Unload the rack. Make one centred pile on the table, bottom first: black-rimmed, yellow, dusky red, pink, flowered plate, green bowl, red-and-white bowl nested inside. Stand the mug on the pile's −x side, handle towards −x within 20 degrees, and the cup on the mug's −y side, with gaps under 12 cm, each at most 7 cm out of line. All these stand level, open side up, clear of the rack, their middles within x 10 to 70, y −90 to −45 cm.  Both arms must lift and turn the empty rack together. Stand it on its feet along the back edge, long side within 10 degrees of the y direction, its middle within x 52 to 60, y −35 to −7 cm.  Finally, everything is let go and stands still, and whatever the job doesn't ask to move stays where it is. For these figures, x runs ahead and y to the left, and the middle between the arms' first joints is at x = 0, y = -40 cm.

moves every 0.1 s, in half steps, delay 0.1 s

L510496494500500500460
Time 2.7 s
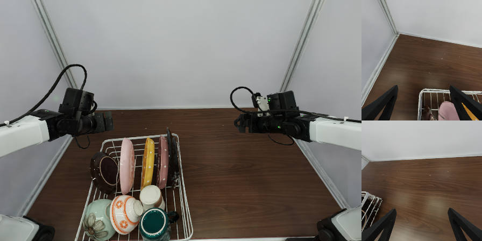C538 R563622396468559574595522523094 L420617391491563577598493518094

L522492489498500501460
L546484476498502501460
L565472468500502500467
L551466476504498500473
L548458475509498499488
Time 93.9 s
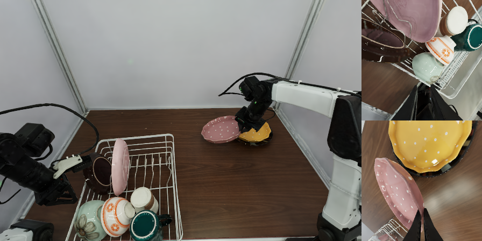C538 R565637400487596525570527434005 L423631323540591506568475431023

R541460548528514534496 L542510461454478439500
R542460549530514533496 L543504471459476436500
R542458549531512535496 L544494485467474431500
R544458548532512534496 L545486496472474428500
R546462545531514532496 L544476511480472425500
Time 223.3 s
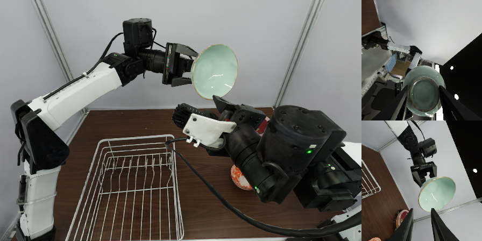C538 R516557334468498595541410512031 L516552363591502458516406530054

L492482495507500493490
L492486495
L492488495
L494490494
L497492495
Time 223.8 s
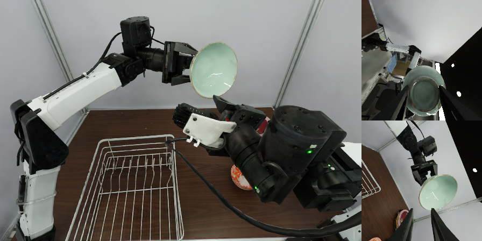C538 R516557334468498595541410512031 L515550363590501457513405527054

L498496497
hold
L504504502
L505506504
L504504502
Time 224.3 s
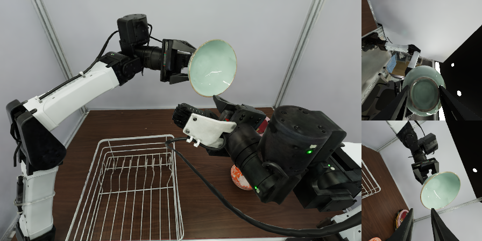C538 R516557334468498595541410512031 L515549362590500457513404526054

L504504502
L502504503
L502504503
L502504503
L504504502
R497500507 L504504502
R493498516 L502504503
R487498529497500499500 L502504503
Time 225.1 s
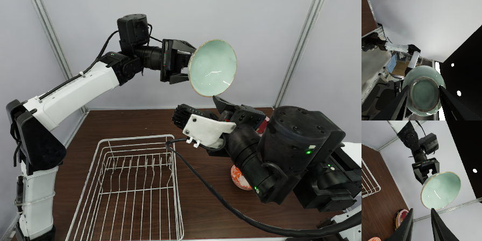C538 R516558334468498595540409512031 L515549362590500457513404526054

R482496539 L501504502
R483490541 L501504502
R484480535495498508500 L501504502
R488474526496498509500 L501504502
R490472522497498511500 L503504501
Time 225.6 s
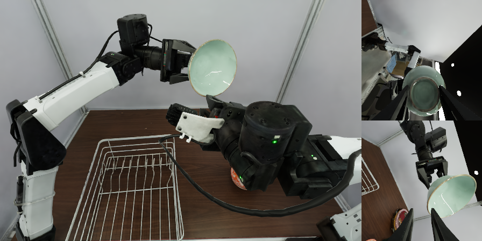C538 R513560341470501595536407512031 L515549362590500457513404526054

R492476521497498511500
R492478521496498509500
R494474518497498511500
R495472515497498511500
R498474515498498513500
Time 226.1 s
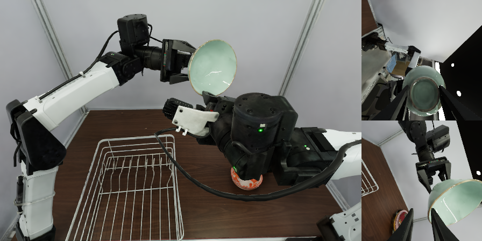C538 R512561344469502595535407514031 L515549362590501457513404527054

R498472513500500512500
R499472510500500512500
R499472505500500512500
R499472505500500512500
R499472505500500512500
R499472505500500512500
